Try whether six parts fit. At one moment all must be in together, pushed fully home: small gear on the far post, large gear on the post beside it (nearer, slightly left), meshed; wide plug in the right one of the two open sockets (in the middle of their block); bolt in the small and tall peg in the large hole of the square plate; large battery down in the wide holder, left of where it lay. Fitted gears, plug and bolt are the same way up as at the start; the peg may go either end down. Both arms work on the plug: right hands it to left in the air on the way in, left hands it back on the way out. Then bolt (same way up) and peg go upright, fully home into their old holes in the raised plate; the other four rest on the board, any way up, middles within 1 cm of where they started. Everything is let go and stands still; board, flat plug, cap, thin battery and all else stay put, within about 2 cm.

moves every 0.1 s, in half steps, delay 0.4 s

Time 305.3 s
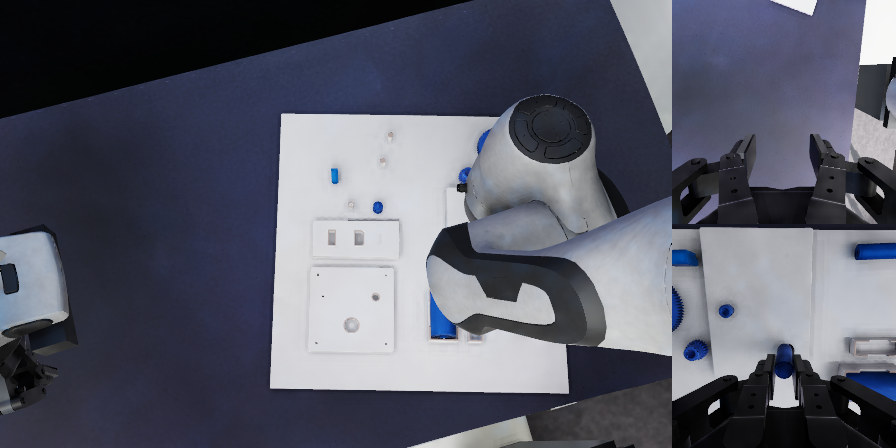C573 R547731315501600500497500400015e571581245 L433674272502600497530497405044e460587159

R496494499
R496494499
R496494501
R496494499
R496494501
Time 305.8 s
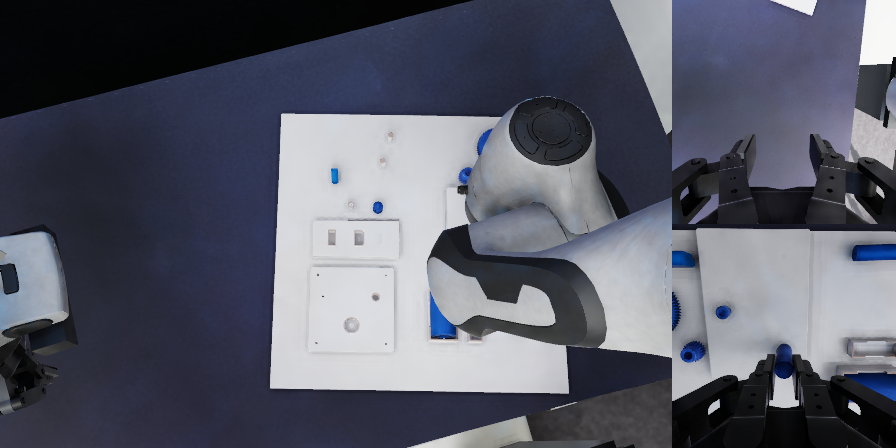C573 R547731314501600500497500400015e571581245 L433674272502600497530497405044e460587159

R496494499
R496494499
R496494499
R497496497
R499498498
R499500496
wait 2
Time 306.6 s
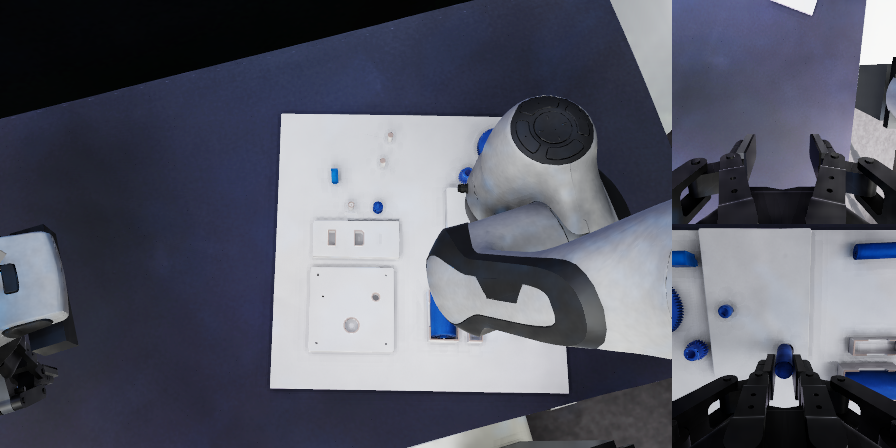C573 R546730315500600501497501400015e571581245 L433674272502600497530497405044e460587159

hold
hold
hold
R500504500
R502508501
